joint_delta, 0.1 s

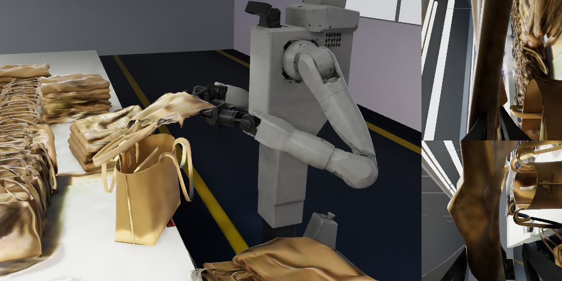R joints 34 -16 -13 144 -126 -34 -23, 367 -158 382, 74 67 5, 3 3 -100, 54. L joints -16 37 -16 -141 -56 -6 19, 401 43 381, 67 -74 0, 0 0 -100, 12. Camera 963 1703 909, -32 -88 -34, -94 34 0

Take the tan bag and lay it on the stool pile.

R543499460507492485525501 L457511530483490513487488
